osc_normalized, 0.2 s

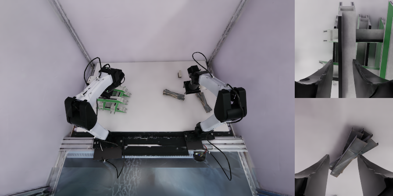R 325 -278 100, 26 -18 -95, -97 -3 -26, 46. L 272 307 192, 13 72 -68, 98 -18 0, 28. Camera -145 29 852, 49 -1 -87, -7 -100 -3

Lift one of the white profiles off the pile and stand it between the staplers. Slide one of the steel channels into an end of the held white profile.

[-0.013, 0.016, 0.008, 0.140, 0.098, -0.184, 0.03, -0.002, 0.002, 0.001, 0.000, 0.000, 0.000, 0.40]
